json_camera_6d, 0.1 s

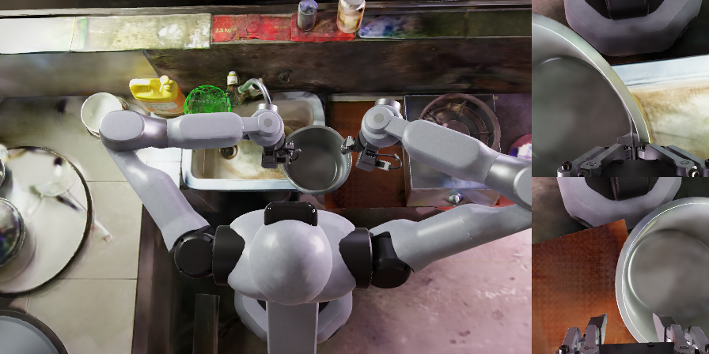R 256 -65 1278, -6 18 98, -96 -27 -1, 49. L 57 -63 1397, 19 22 96, -98 -5 20, 2. Camera 1487, -6 -21 -98
{"right": {"position": [0.256, -0.065, 1.278], "rotation": [-0.259, 0.947, -0.190, -0.964, -0.267, -0.013], "gripper": 0.049}, "left": {"position": [0.057, -0.063, 1.397], "rotation": [-0.091, 0.974, -0.206, -0.978, -0.048, 0.204], "gripper": 0.002}}

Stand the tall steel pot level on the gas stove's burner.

{"right": {"position": [0.255, -0.065, 1.278], "rotation": [-0.257, 0.947, -0.190, -0.964, -0.265, -0.014], "gripper": 0.048}, "left": {"position": [0.055, -0.062, 1.397], "rotation": [-0.089, 0.973, -0.211, -0.979, -0.047, 0.199], "gripper": 0.000}}
